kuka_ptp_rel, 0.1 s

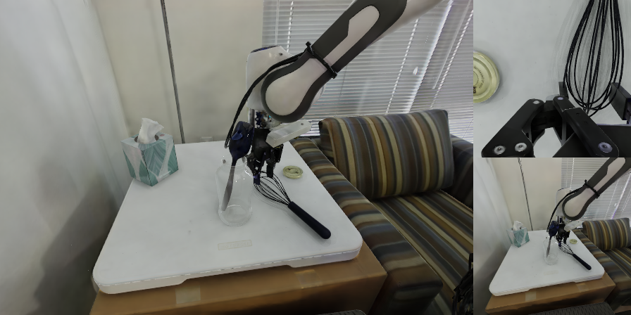R joints -11 57 19 -86 -24 137 19, 682 56 45, -5 -1 -100, 3 100 -1, 49. Camera 315 476 434, 66 -57 -50, -66 -75 -2

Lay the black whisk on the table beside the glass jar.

PTP_REL {A1 -0.02, A2 -0.02, A3 0.00, A4 -0.07, A5 0.00, A6 0.06, A7 0.00}
GRIP(12.2)
